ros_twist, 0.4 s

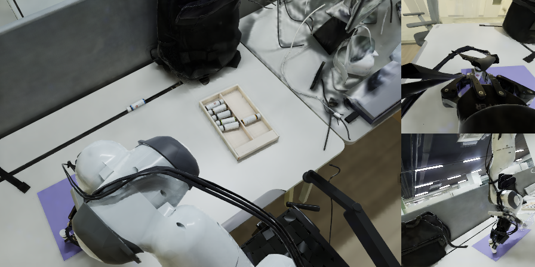R 497 268 43, 14 84 -53, 99 -17 0, 22. Camera 37 102 1117, 41 -30 -86, -59 -81 0

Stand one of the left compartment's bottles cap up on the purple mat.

twist: {linear: {x: -0.003, y: 0.000, z: 0.000}, angular: {x: 0.00, y: 0.00, z: 0.00}}
gripper: {position: 0.000}
